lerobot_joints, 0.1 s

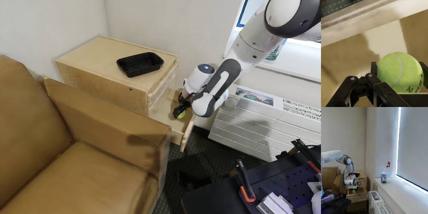R joints -5 78 7 -89 -33 180 1, 632 80 -197, 23 10 -97, -44 90 -1, 64. Camera 59 421 483, 67 -26 -70, -32 -95 5
{"j1.pos": -5.3, "j2.pos": 78.5, "j3.pos": 7.2, "j4.pos": -88.9, "j5.pos": -33.2, "j6.pos": 180.2, "j7.pos": 1.1, "grip.pos": 72}

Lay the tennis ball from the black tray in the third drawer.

{"j1.pos": -6.1, "j2.pos": 86.6, "j3.pos": 8.8, "j4.pos": -79.7, "j5.pos": -33.0, "j6.pos": 178.4, "j7.pos": -1.1, "grip.pos": 27}
